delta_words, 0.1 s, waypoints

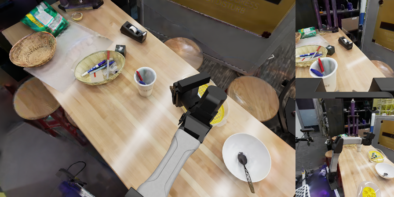R 101 615 338, -38 26 89, 92 2 38, 25. Camera 786, 0 90 43, 100 0 0

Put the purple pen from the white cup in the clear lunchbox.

R left 61 up 21 near 5 tipaway 9 ccw 10 tipleft 4 close 1
